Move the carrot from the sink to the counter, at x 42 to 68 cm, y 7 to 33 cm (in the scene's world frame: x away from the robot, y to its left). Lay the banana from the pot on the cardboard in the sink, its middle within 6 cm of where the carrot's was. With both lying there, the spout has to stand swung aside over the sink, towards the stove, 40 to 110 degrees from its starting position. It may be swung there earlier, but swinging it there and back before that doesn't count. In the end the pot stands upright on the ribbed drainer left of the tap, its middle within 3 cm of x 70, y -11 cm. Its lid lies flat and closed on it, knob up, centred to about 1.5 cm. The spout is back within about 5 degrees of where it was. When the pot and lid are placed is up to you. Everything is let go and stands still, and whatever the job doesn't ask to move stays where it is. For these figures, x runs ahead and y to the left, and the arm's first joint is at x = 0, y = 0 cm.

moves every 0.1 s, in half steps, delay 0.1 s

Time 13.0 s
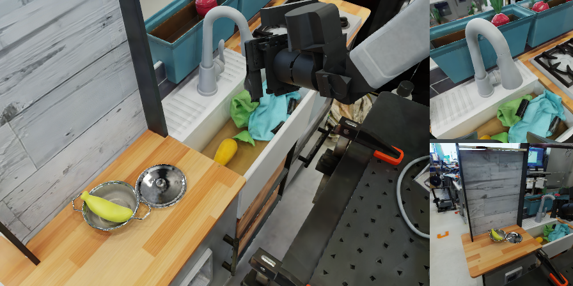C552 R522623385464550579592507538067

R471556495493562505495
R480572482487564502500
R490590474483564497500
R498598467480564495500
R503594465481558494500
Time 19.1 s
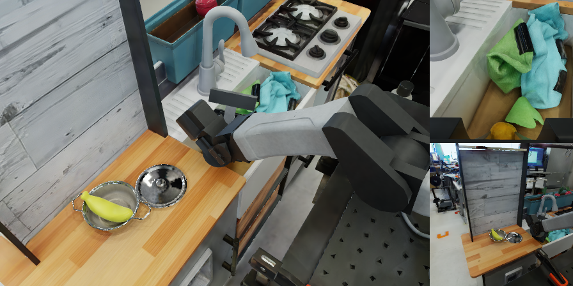C552 R509669382519557580597503474028

R501500498500500500494
R489462508503500504504
R479428518505500507500
R486384513504500505500
R491344509503500504500
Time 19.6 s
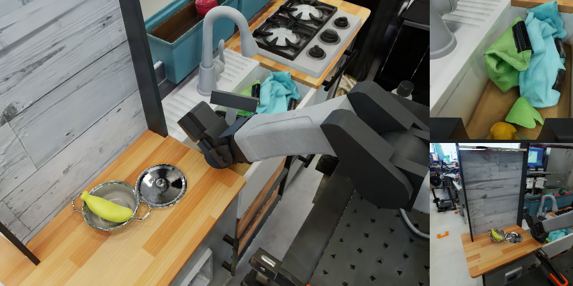C552 R510669381520558579597502474028

R480352516505500507500
R474346522509500509500
R487356511506500506500
R508388493498500499500
R512408491497500496500
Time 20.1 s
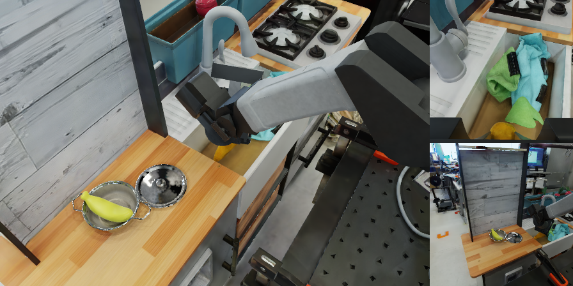C552 R512651380521559578597500474028

R504430497
R501448498
R499456502
R496456503
R495454504
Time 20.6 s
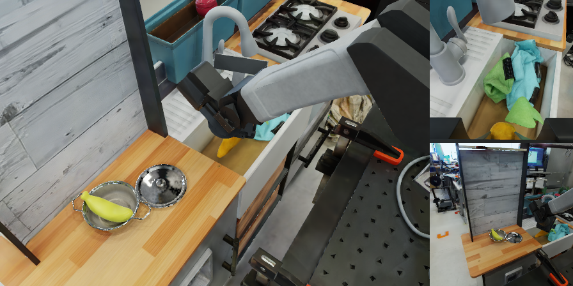C552 R514646378521559578597498474028

R495454504
R494456506
R493462508
R495478504
hold
